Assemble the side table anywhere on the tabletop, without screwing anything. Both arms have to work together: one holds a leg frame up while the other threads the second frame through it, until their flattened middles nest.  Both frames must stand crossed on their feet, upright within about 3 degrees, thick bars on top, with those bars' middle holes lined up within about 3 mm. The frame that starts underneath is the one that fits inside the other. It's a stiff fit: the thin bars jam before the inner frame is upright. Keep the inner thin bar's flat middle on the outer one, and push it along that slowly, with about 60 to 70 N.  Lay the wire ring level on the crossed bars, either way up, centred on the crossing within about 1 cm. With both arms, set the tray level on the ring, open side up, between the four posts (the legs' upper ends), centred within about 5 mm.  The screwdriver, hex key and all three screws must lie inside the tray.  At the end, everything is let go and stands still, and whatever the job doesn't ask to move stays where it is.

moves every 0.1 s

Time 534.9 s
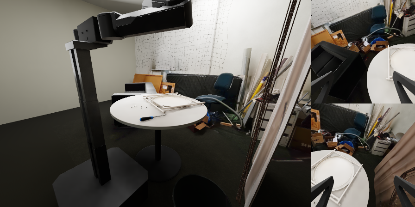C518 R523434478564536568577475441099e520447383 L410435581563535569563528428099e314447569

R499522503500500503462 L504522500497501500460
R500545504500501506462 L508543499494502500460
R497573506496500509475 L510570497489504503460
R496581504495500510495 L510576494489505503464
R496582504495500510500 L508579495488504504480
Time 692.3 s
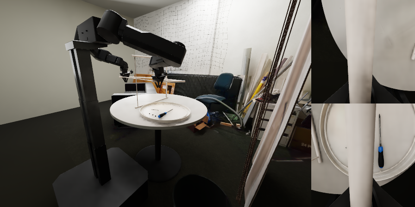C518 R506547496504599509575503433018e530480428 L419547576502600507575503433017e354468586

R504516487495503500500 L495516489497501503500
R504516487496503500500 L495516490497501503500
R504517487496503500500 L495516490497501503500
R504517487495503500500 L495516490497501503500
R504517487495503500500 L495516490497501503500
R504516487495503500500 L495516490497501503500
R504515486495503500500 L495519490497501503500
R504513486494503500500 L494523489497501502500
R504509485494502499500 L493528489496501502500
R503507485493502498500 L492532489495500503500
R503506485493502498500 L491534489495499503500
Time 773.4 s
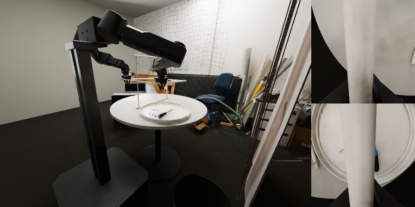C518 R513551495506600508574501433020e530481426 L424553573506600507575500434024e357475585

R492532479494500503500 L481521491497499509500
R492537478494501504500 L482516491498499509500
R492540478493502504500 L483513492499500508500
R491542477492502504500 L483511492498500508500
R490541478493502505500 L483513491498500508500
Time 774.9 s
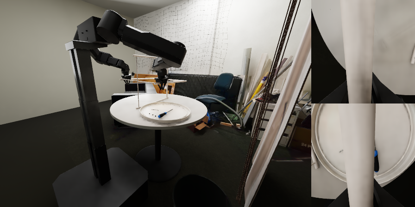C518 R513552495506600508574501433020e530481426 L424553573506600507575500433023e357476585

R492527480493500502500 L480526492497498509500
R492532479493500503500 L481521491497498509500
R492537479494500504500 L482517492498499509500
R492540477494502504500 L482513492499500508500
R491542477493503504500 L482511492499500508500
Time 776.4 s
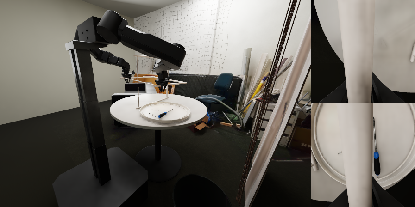C518 R514556495504599510574504433020e529484424 L425548572503600508574503433024e360473586

R490520488495499502500 L486516497499499505500
R490520488495500502500 L486517496498499505500
R490520488495500502500 L486517496498499505500
R490520488495499502500 L486516497499499504500
R490520488495499502500 L486516497499499505500
R490520488495500502500 L486517496498499505500
R490519486494500502500 L485521496498499505500
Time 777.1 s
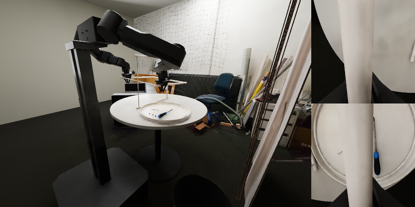C518 R514556495505599510574503433020e529483424 L425548572503600508574503433024e360473586

R490518485493499502500 L483525496498499505500
R490517483492499502500 L481531495497498505500
R490516481492500501500 L479536494496498506500
R491514480492500501500 L480538493495498506500
R492513480491499501500 L480540492495497506500
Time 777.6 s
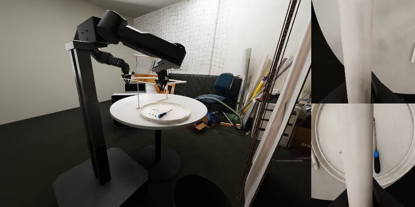C518 R513553495505600508574502433020e529482425 L424551573505600507575501433024e358474586

R492514480491499501500 L480538492496497507500
R492515480492500501500 L480537491496498507500
R492521480493500502500 L481531491496499507500
R492526479493500502500 L481526491496499508500
R492532479494500503500 L481520491497499509500
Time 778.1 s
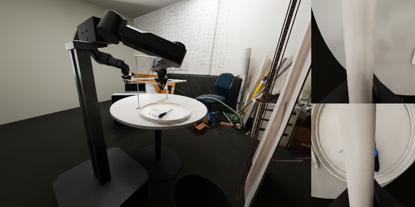C518 R513552496506600508574501433020e530481426 L424553573505600507575501434023e358476585

R492536479494500503500 L482516492498499509500
R491540478493501504500 L483513492499500508500
R491541477493502505500 L483511492499500508500
R491541478493502505500 L483512492499500508500
R491539478493502504500 L483513493499500507500
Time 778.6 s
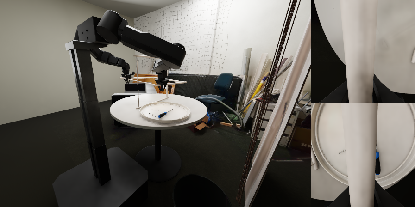C518 R513555495504599510575503434020e529483424 L424549572502600508575504434024e360473586

R490534478492502503500 L483519493498499506500
R489528479492501503500 L481525494497499506500
R489523480491501503500 L480530494496499506500
R490519480491501502500 L479534494496498506500
R490514480491500501500 L478538494496497506500
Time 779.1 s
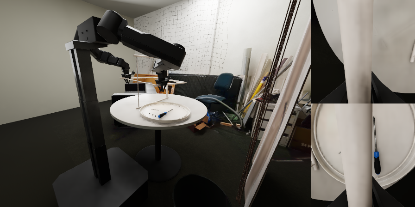C518 R513555495505600509573503432020e529483425 L424550573504600508574502433024e359473586

R492512480491499500500 L479541493495497506500
R491513480492499501500 L480540492495497507500
R492514480492499501500 L480538491496498507500
R492521479492500502500 L481532491496498507500
R492526479493500502500 L481526491497498508500
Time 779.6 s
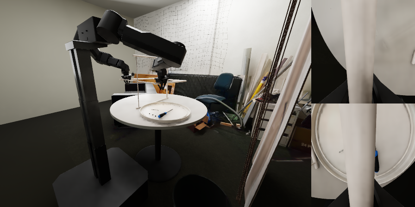C518 R513552496506600508574501433020e530481426 L424553573505600507575501434023e357476585

R492532479493500503500 L481521491497499508500
R492536478494501504500 L482516491497499508500
R492540478494502504500 L483513492498500508500
R492542477493502505500 L483511492499500508500
R491541477492502505500 L483512492499500508500
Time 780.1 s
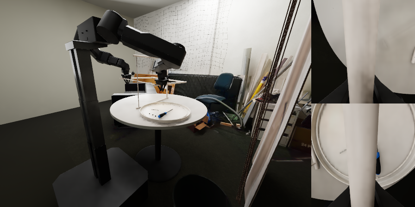C518 R513555496504599510575503434020e529483425 L424550573503600507575503434024e359474586

R491540477492502504500 L483513492499500508500
R490534478492502503500 L482519493498500507500
R490528479492501503500 L481525493497499506500
R489522480492501502500 L480530494497499506500
R490518480491501502500 L479535494496498506500
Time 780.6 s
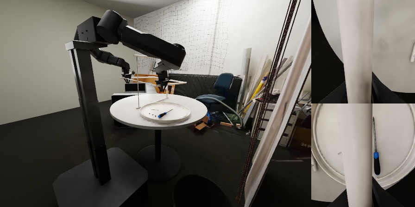C518 R514556495505599509573503432020e529483424 L425549572504600508574503433024e359473586

R490514480491499501500 L479539494496498506500
R492512480491499501500 L479541493496497506500
R491514480492499501500 L480539492495497506500
R492515480492500501500 L480538491495498506500
R492521479493500501500 L480532491496498507500
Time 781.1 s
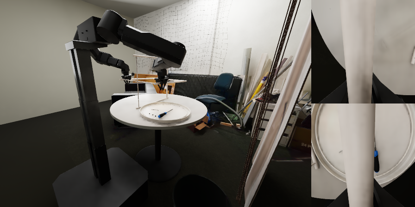C518 R513552495506600508574501433020e530481426 L424553573506600507575500434023e357476585

R492527479493500502500 L480526492497498508500
R491532479493500503500 L481520492497499509500
R491537478494500504500 L481516492498499509500
R491540477493501504500 L482513493499499509500
R491542477493502505500 L483511492499500508500
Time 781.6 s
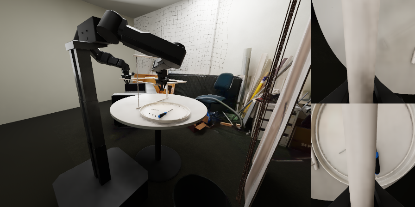C518 R513554496505599510575503434020e529482425 L424551573503600507575502434023e359475586

R490541478493502505500 L483512492499500508500
R490539478493502504500 L483513492499500507500
R490533478492501503500 L482520493498500506500
R489528479491501503500 L481525493497499506500
R489523479491501503500 L480530494496499506500
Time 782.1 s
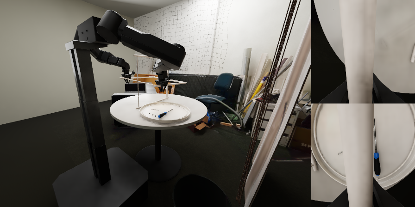C518 R514556495505599510574503433020e529484424 L425549572503600508574503433024e360473586

R490518480491500502500 L479535494496498506500
R490515480491499501500 L479538494496497506500
R492512479491499500500 L478541493495497506500
R491513481492499501500 L481538492495498506500
R492514482493499501500 L482534492496498507500
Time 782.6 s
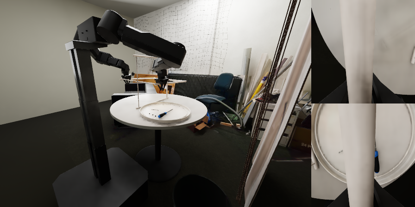C518 R513553496506600508574501433020e529482426 L424553573505600507575500434023e357476585

R493514482493500501500 L483531492497498506500
R493516483494500501500 L485527492497499506500
R494517485495499501500 L486523492497499506500
R494517486495499502500 L488519493497499505500
R494517485495500502500 L488519493497499505500
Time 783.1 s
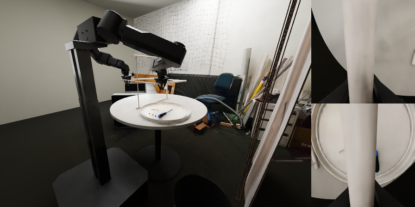C518 R513552496506600508575501433020e530481426 L424554573506600507575500434023e357476585

R495517485495500501500 L488519493497499505500
R495517485495500501500 L488519493497499505500
R494517485495500502500 L488519493497499505500
R494517485495500502500 L488519493497499505500
R495517485495500501500 L488519493497499505500
R495517485495500501500 L488519493497499505500
R494517485495500502500 L488519493497499505500
R494517485495500502500 L488519493497499505500
R494520481493501502500 L485525492497499506500
R493523478492501502500 L481531490496499507500
R493526479493501502500 L481528491496499508500
R493528479493500503500 L481525491497498508500
R492533478493501503500 L481520491498498508500
R492537478493502504500 L482516491498499509500
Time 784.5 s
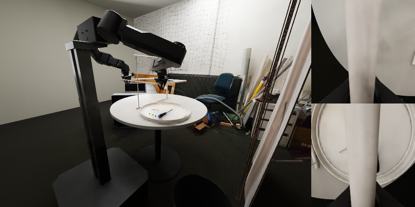C518 R513552496506599509575501434020e530481426 L424553573504600507576501435023e358476585

R492541478493502504500 L483512491498500508500
R492542477493502504500 L483511492499501508500
R492541477493502504500 L483512492499500508500
R491540477493502505500 L483513492499500508500
R490534478492502504500 L483519492498500506500
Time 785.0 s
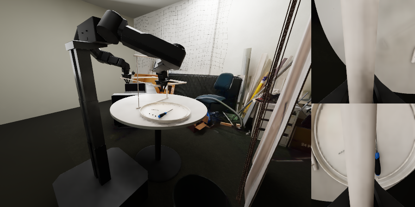C518 R514556495504599510574504433020e529484424 L424549572502600508575504434024e360473586

R490528479491502503500 L481525493497499506500
R489522480491501502500 L480531493496499506500
R490518480491500501500 L479535494496498505500
R491514480492499501500 L479539493496498506500
R492513479491499501500 L478541493495497507500
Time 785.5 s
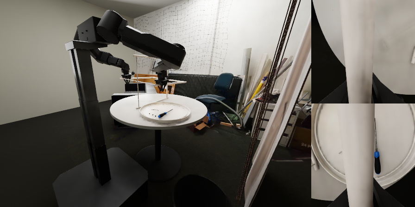C518 R513555496505599509574503433020e529483425 L424551573505600508575502434024e358474586

R492514479491499501500 L480540491495498507500
R492515479492500501500 L480538491495498506500
R492521480493500501500 L480532491496498507500
R492527479493500502500 L480526491497498508500
R492532478493500503500 L481521491498499509500
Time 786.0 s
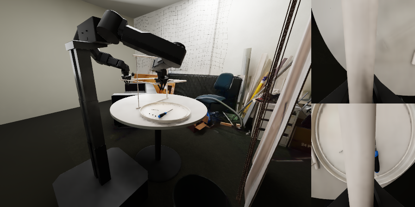C518 R513552496506599508574501433020e529482426 L424554573505600507575501434023e357476585

R492536478493500503500 L482517491498499509500
R492540477493501504500 L483513492498500508500
R491542477493502505500 L482511492499500508500
R491541478493502505500 L482512492499500508500
R491540478493502504500 L483514492498500507500
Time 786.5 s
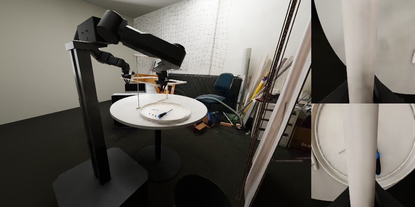C518 R513556495504599510575504434020e529483424 L424550572503600508575503434024e359474586

R491533478492502503500 L483520493498500506500
R490528478491502503500 L481525494498499506500
R490523479491501502500 L480530493497499506500
R491519480491500501500 L479535493496498506500
R491515480491500501500 L479538493496498506500
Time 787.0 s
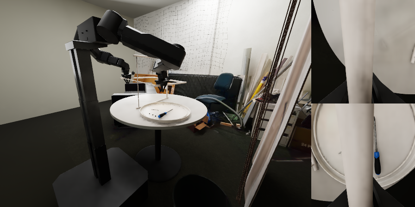C518 R513556495505599509574502433020e529484425 L424550573504600508575502433024e358474586

R492513479491500501500 L479541492495498506500
R492513480492499501500 L480540491495498507500
R493514480492499501500 L480539491495498507500
R493521479492500501500 L481532490496498507500
R493527479493500502500 L481526491497498508500
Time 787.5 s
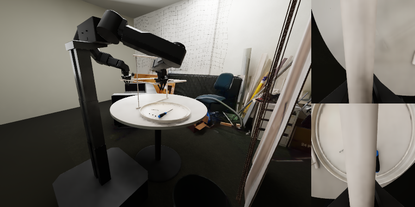C518 R513552496505600508574501433020e529482426 L424554573505600507575500434023e357476585

R492533478493500503500 L481521490497499508500
R493537478494501503500 L482516490498499508500
R493540477493502503500 L482513491498500508500
R492542476493503504500 L483511492498500508500
R491541477493502504500 L482513492499500508500
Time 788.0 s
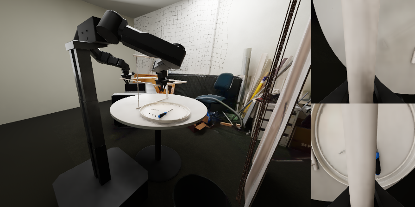C518 R513555496505599510575503434020e529483425 L424551573503600507575502434024e359474586

R491540477493502505500 L483514492499500508500
R490534477492502504500 L482520492498500507500
R491528478491502503500 L482525493497500506500
R490522479491501502500 L480531493497499506500
R491518479491500501500 L479535493496498506500
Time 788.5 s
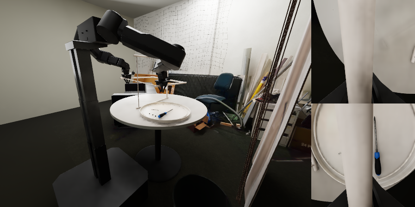C518 R513556495504599510574503432020e529484424 L424550573504600508574503433024e359474586

R492515479491499501500 L479539492496498506500
R492513479491499501500 L479541492495498506500
R493513479491500500500 L480540491495498506500
R493515479491500500500 L480539491495498507500
R492522479492500502500 L480532491496498508500
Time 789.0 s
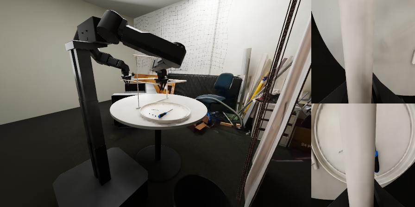C518 R513553496506600507574500433020e529482426 L424554573506600507575500433023e357476585

R492527480493500503500 L480526492497498508500
R492532478494500503500 L481521491497498509500
R492537478494501504500 L481517491498499509500
R491540478494502504500 L482513492499500508500
R491542477493503504500 L482511492499500508500
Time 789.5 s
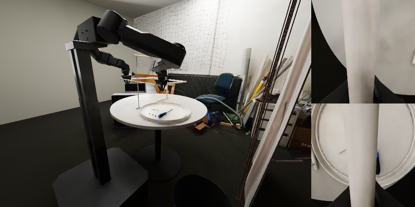C518 R513555496506599510575503434020e529483425 L424552573503600507575502434023e359475585

R491539478493502504500 L483512492498500508500
R491535479493501504500 L485513492498500507500
R490533481493501504500 L485513494499499506500
R490528483493501504500 L486515495499500505500
R490524484494501503500 L487516495499500505500
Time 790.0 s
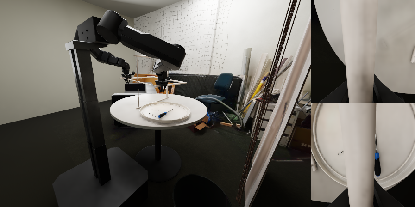C518 R514557495505599510574503433020e529484424 L424549572503600508575503434024e360473586

R490520487495500503500 L486517496498500505500
R490519487495500503500 L486517495498500505500
R490519487495500503500 L486517496498499505500
R490519487495500502500 L486517496498499505500
R490520487495500502500 L486517496499499505500
R490520487495500503500 L486517496499499505500
R490520487495500503500 L486517496498499505500
R490520487495500503500 L486517496498499505500
R490520487495500503500 L486517496498499505500
R490520487495500503500 L486517496499499505500
R491519485494500502500 L485521496498499505500
R490518484493501502500 L484525495497499505500
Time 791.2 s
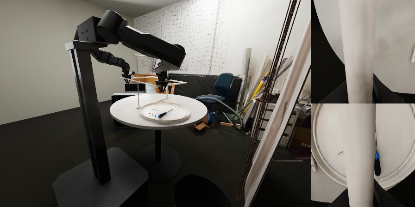C518 R514557495505599510574503433020e529484424 L425549572503600508575503434024e360473586

R490517482492500502500 L482531495497498505500
R490515481492500502500 L479537494496498506500
R492513480492500501500 L479539493495498506500
R492513479491499500500 L480540492495498506500
R492515479491499500500 L480538491496497507500
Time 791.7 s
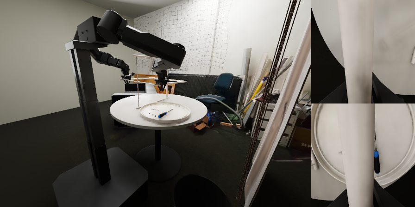C518 R513554496506600508574501433020e529483426 L424553573506600507575501433023e357475585

R492516479492499501500 L480537491496497507500
R493522479493500502500 L481531491496498507500
R493526478493500503500 L481526490496499508500
R493532477493501503500 L482521490497499508500
R493536477493502503500 L482517491498499509500
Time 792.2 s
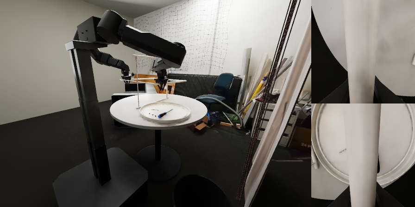C518 R513553496506599509575501434020e529482426 L424554573504600507576501435023e358476585

R492540477493502504500 L483513491498500509500
R492542476493502505500 L483511492499501508500
R491541477493502505500 L483512492499500507500
R491539477493502504500 L483513491499500507500
R491533477492502503500 L483519492498500507500
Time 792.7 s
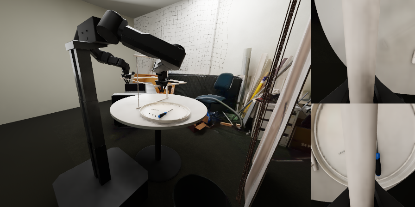C518 R513557495504599511575504434020e529484424 L424550573503600508575504434024e359474586

R491528478491502503500 L482525492497500506500
R490522478491501502500 L481531493496499506500
R491518479491501502500 L480535493496499506500
R491514479491500501500 L480539492495498506500
R492512479491499500500 L480541492495497506500
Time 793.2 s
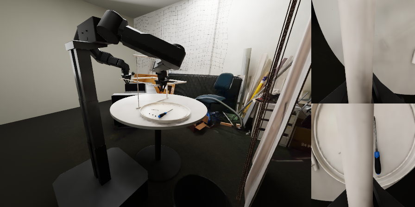C518 R513555496505600508574502432020e529484426 L424552573505600507575502433023e358475585

R492513479491499501500 L480540491495498506500
R492515480492499501500 L480538491496498506500
R492521480493500502500 L480531491496498507500
R492527479493500502500 L480526491497498508500
R492532478493500503500 L480521491497498509500
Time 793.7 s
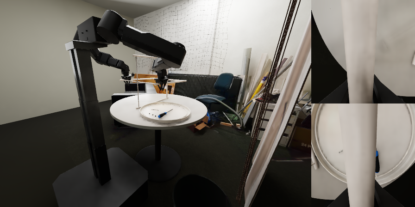C518 R513553496506600508575501433020e529482426 L424554573505600507575500434023e357476585

R492536478494501503500 L481517491498499509500
R492540477494502504500 L482513492498500509500
R491542477493502505500 L482511492499500508500
R491541476492502505500 L483512492499500508500
R491539477492502504500 L483514491498500508500
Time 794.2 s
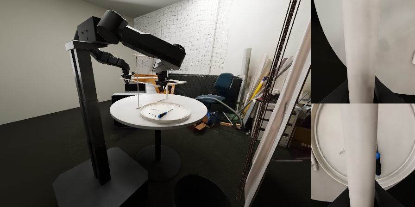C518 R513557496504599510575503433020e529484425 L424551573502600508575504434023e359474586

R491533478492502503500 L483520492498500507500
R490528478492501503500 L482525493498500506500
R490522479491501502500 L481530493497499505500
R490518479491501502500 L480535493496499505500
R491514479491500501500 L480539492495498506500
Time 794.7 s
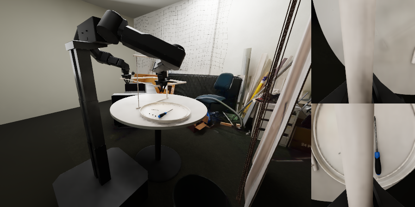C518 R513556496505600509574503432020e529484425 L424551573504600508575502434023e358474586

R493513479491499500500 L479540492495498507500
R493513479492499501500 L481539491495498506500
R493514479492500501500 L481538490496498506500
R493521478493500501500 L481532490496498507500
R493527478493500502500 L481526490497499508500
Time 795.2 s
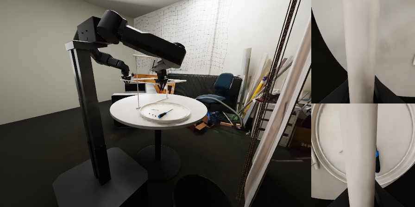C518 R512553496506600508574501433020e529482426 L423555573505600507575501434023e357476585

R493532477493500503500 L482520490497499508500
R493537477493501503500 L483516490498500508500
R492540477493502504500 L483512491498500508500
R492542476493502504500 L483511491499500508500
R491540477493502504500 L483512492499500508500
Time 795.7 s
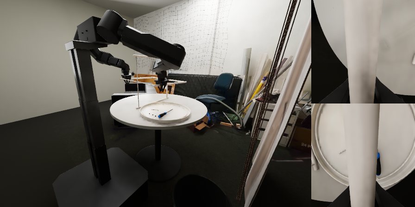C518 R513556496505599510575503434020e529484425 L424551573503600508576503435023e359475586

R491539476492502504500 L483513491498500508500
R490533477492502504500 L483519492498500507500
R490528478492502503500 L482525493498500506500
R490522479491501503500 L481531493497499506500
R490518479491501502500 L480535493496499505500
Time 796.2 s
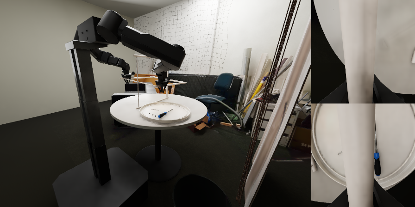C518 R513557495505599509574503433020e529484425 L424550573503600508575503433024e359474586

R491514479491500501500 L479539493495498505500
R492512479491499501500 L479541493495497506500
R492513480492499501500 L481537492496498507500
R493514481493500501500 L482534492496498506500
R494514481493500501500 L484531491496499506500
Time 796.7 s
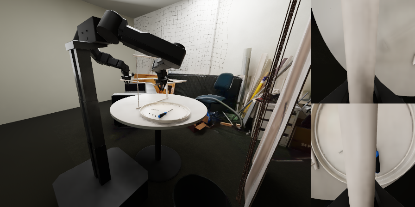C518 R513553496506600508574501433020e529482426 L424555573505600507575500434023e357476585

R494515483494500501500 L485527492497499506500
R495517484495500501500 L487522492497499505500
R495517485495500501500 L488519492498499505500
R495517485495500501500 L488518492498499505500
R495517485495500501500 L489519492498500505500
R495517485495500501500 L489519492497500505500
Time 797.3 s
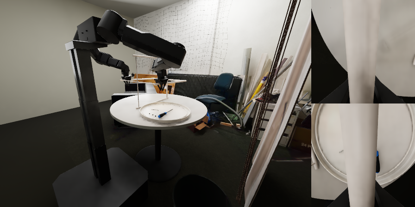C518 R512553496506600508574501433020e529482427 L424555573505600507575501434023e357477585

R495517485495500501500 L489519492497500505500
R495517485495500501500 L489518492498500505500
R495517485495500501500 L489519492498500505500
R495517485495500502500 L489519492498500505500
R495517485495500502500 L489518492498500505500
R496517485495500501500 L489518492498500505500
R495520481493500501500 L486525491497500506500
R494523477492501502500 L482531489496499506500
R493526478492501502500 L481528490497499507500
R494529478493501502500 L481525490497499508500
R493533478493501503500 L482520490497499508500
